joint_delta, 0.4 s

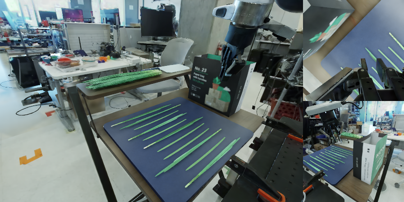R joints 6 9 -13 -141 -22 161 -33, 521 -75 210, 16 -18 -97, -71 67 -24, 23. Camera 290 437 361, 68 -57 -46, -62 -78 4

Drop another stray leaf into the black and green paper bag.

R550526519483388453468499
